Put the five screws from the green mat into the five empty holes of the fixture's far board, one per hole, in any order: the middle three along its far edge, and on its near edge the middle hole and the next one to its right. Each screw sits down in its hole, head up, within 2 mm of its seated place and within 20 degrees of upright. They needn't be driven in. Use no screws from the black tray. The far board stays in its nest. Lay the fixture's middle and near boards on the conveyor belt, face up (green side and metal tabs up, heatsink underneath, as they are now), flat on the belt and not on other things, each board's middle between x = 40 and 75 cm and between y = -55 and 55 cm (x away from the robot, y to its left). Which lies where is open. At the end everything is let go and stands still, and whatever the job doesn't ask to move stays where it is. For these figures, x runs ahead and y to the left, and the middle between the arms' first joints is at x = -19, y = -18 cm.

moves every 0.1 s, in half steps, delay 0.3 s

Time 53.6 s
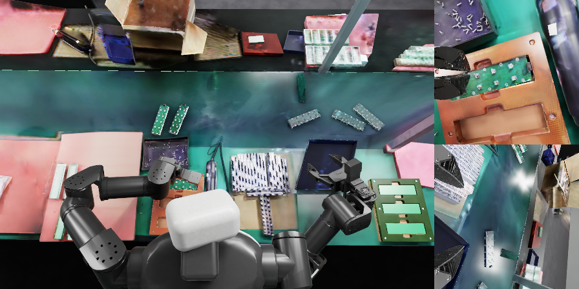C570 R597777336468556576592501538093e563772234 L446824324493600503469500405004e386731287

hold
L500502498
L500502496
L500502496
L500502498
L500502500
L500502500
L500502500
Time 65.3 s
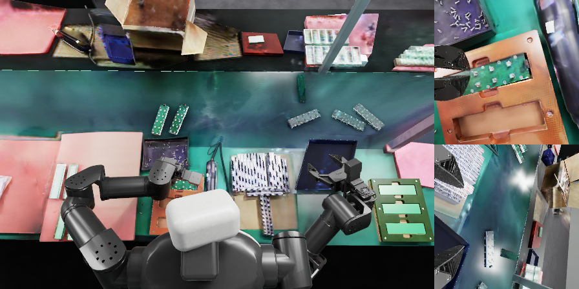C570 R597777336468556576592501538093e563772234 L446822322493600502469499405006e386731287

L498492504
L498496502
L500496502
L500496502
L500496502
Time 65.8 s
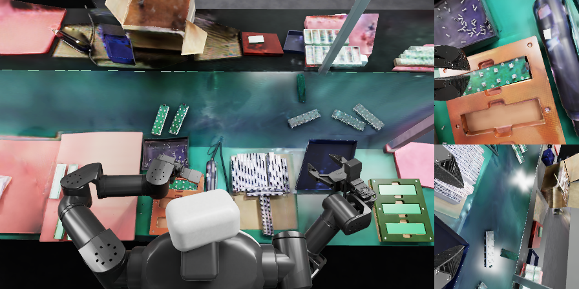C570 R597777336468556576592501538093e563772234 L446817323493600502469500405006e385728288

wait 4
L488500493500492498507
L479500485500486498507
L460500468498472494506
L446500455498462492500
L429502446498452492500
L425504440499448490500
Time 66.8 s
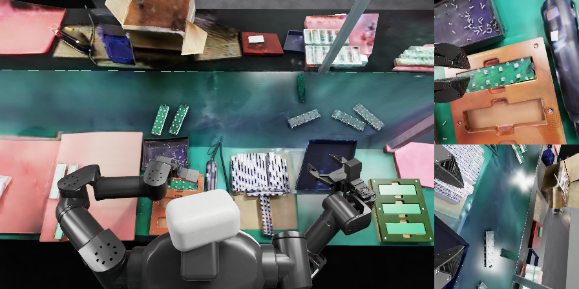C570 R597777336468556576592501538093e563772234 L443816321494600502477501403011e382729284

L429506444499450490500
L435508448499454490500
L442508457500460492500
L446510461502464494500
L454512465502466494500
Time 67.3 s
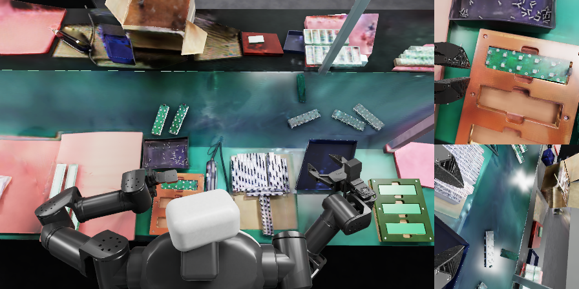C570 R597777336468556576592501538093e563772234 L425817308501600501519501402013e370733265

L456514466500468494500
L462520470500474496500
L469528474500478496500e510526430
L481532481500484496500e515526447
L489536481498490498500
